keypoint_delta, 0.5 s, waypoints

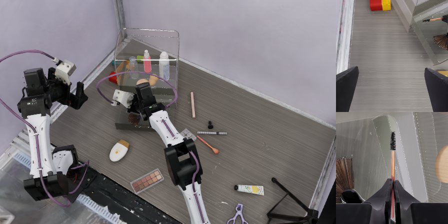R -121 1113 766, -46 63 62, 29 -55 78, 4. L -342 940 701, 44 50 75, 86 1 -51, 89. Camera 1215, 0 84 54, 100 0 0

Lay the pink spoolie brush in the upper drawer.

R496515499499499500495503494 L500500500497500503503501497
